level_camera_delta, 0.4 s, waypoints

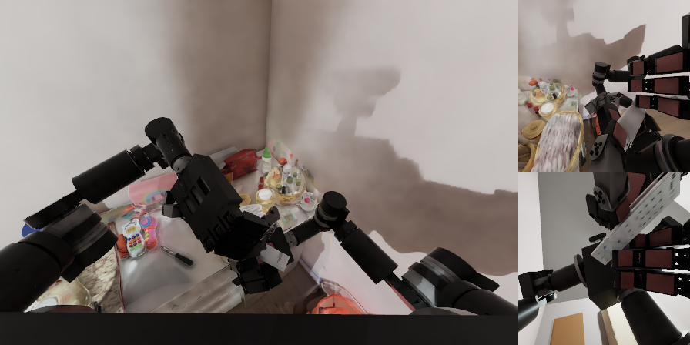R 4 484 201, -63 -77 10, -22 5 -97, 14, tips -26 91 161, -22 130 158, -38 118 106, -36 140 84. L -37 450 248, 5 88 -47, -96 17 22, 55, tips -26 -97 158, -15 -165 175, -32 -174 142, -31 -192 114. Base. Camera 862, 1 73 68, 100 -1 0

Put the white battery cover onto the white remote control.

R500500500500500500498t500500500i500500500m500499499r500500500 L500503499500500500499t500500499i500500500m500500500r500500500 B500500500
